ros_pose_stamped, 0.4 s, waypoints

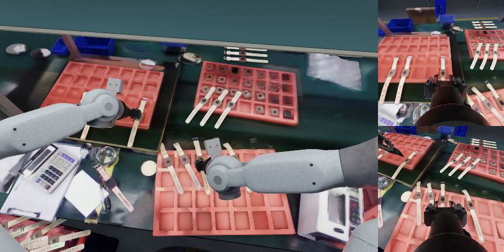R 449 -20 88, 47 16 -87, 32 -95 0, 45. L 598 279 141, 50 -3 -87, -6 -100 0, 45. Camera 118 3 877, 52 6 -85, 11 -99 0
right_pose: {position: {x: 0.4493, y: -0.0199, z: 0.0877}, orientation: {x: -0.954, y: -0.155, z: -0.254, w: 0.042}}
right_gripper: {position: 0.0446}
left_pose: {position: {x: 0.5978, y: 0.2789, z: 0.1414}, orientation: {x: 0.966, y: -0.029, z: 0.258, w: 0.006}}
left_gripper: {position: 0.0446}

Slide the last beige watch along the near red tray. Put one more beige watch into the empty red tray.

right_pose: {position: {x: 0.4782, y: -0.1319, z: 0.0797}, orientation: {x: -0.941, y: -0.203, z: -0.265, w: 0.053}}
right_gripper: {position: 0.0458}
left_pose: {position: {x: 0.5978, y: 0.2782, z: 0.1411}, orientation: {x: 0.966, y: -0.024, z: 0.257, w: 0.009}}
left_gripper: {position: 0.0458}
